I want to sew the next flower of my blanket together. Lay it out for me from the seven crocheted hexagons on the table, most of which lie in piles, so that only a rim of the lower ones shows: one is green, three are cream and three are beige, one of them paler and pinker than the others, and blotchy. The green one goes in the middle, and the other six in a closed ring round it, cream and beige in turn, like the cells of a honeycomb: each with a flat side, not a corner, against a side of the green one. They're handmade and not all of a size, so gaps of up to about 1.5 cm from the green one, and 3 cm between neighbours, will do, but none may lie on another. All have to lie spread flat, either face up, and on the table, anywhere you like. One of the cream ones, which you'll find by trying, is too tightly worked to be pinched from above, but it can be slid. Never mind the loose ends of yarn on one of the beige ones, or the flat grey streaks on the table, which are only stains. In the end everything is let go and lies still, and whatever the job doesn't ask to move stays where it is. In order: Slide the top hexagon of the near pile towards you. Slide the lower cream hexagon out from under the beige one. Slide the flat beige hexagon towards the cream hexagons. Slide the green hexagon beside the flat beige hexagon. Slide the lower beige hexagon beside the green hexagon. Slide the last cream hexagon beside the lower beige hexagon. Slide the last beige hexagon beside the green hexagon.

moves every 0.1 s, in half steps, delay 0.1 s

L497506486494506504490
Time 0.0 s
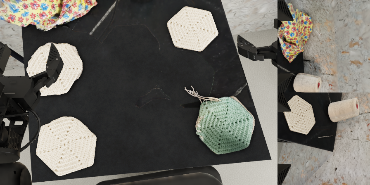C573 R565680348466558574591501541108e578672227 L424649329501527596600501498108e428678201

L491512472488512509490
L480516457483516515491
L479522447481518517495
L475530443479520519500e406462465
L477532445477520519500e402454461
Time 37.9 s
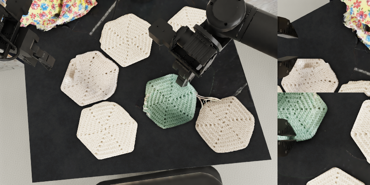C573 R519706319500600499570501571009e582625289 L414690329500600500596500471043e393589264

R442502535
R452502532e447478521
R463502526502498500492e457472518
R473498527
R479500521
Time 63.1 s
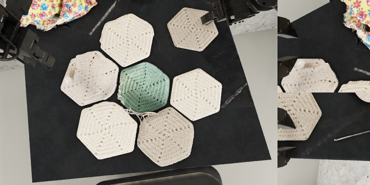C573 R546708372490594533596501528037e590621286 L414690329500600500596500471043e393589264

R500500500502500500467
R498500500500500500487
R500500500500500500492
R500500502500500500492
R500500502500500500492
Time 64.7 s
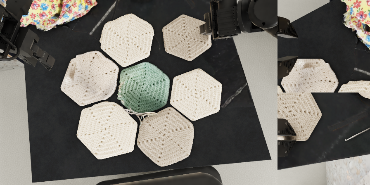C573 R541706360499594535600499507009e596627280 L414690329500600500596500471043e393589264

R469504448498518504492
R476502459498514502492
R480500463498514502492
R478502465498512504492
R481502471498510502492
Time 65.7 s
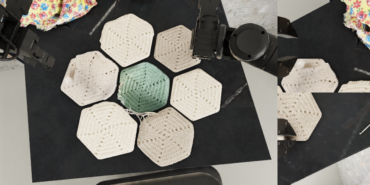C573 R534706346506594534599499484009e597634276 L414690329500600500596500471043e393589264

R491500484498506502492
R494500492
R496500496e502490504
R496498498e502488506
hold
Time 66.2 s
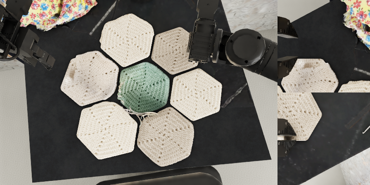C573 R532706344507594534598500481009e597634276 L414690329500600500596500471043e393589264

hold
R500502496
hold
hold
hold
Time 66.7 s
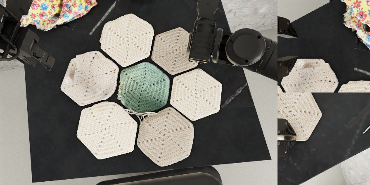C573 R532706344507594533598500481009e597634276 L414690329500600500596500471043e393589264

hold
R498498500500500500535
R500496500500500500535
R502472496500500500529
R506446494500500500512
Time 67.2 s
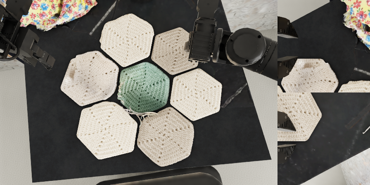C573 R532705344507594533598500480034e598633276 L414690329500600500596500471043e393589264

R519418481
R532408466e551448485
R528438471e543454486
R519472485
R511492485
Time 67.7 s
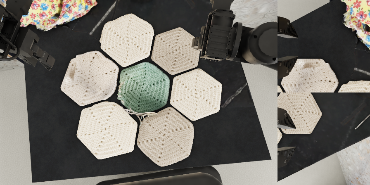C573 R537689338506594533598501480042e605625274 L414690329500600500596500471043e393589264

R511492489
R509494490
R509492490e512476499
R509492488e514472499
R510494495
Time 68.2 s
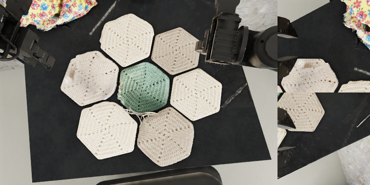C573 R539687335506594533598501480042e608622273 L414690329500600500596500471043e393589264

R504498498
hold
hold
hold
hold
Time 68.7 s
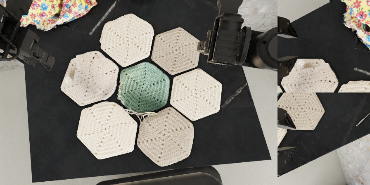C573 R540687334506594533598500480042e609620272 L414690329500600500596500471043e393589264

hold
hold
hold
hold
hold
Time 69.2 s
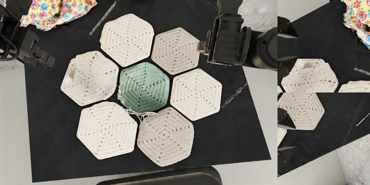C573 R540687334506594533598500480042e609620272 L414690329500600500596500471043e393589264

hold
hold
hold
hold
hold
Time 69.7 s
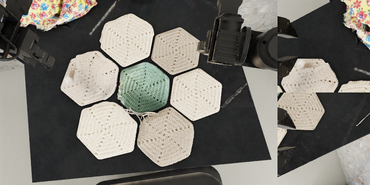C573 R540687334506594533598500480042e609620272 L414690329500600500596500471043e393589264

done
